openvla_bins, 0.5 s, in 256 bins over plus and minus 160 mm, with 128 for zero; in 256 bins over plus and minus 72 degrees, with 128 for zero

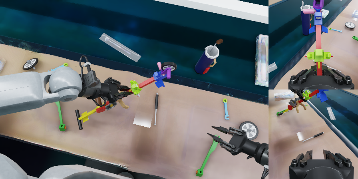R 296 158 878, -65 -26 72, 58 -78 24, 32. L -12 9 902, 70 6 71, 29 89 -36, 14. Camera 1060, 0 -29 -96

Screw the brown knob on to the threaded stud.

128 128 128 128 128 128 89 137 139 163 105 102 97 0
